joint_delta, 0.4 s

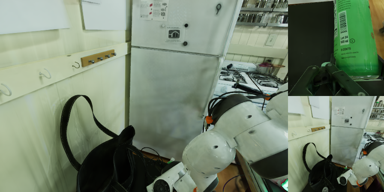R joints 40 81 -23 -103 -16 158 -34, 430 -17 33, -8 -62 -78, -99 13 0, 64. Camera 473 540 879, 22 -87 -45, -96 -27 7

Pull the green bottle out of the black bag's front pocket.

R492504504506488494516459
